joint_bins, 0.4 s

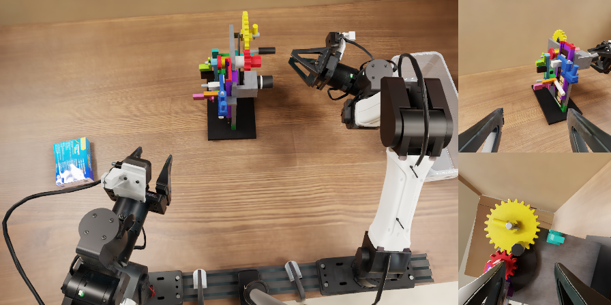R joints -7 133 61 87 -69 90, 479 -144 151, 46 88 10, 24 -2 -97, 45. L joints -20 8 18 -17 0 0, 217 170 243, 93 -34 -14, -34 -94 0, 57. Camera -41 47 891, 37 -2 -93, -8 -100 -1

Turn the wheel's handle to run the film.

128 128 128 129 127 129 120 128 128 128 128 128 128 155
